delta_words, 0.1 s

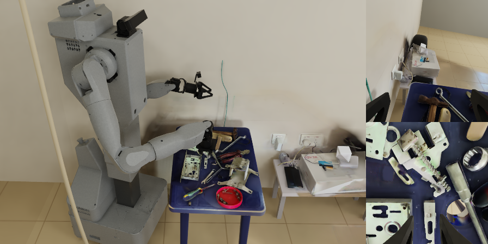R 123 1254 1525, 2 97 25, 99 1 -13, 29. L 156 1031 1809, 98 21 -4, 0 -19 -98, 89. Camera 1302, 0 56 83, 100 0 0

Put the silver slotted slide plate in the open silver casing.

R right 4 up 1 away 5 tipaway 0 open 1 L right 0 close 1
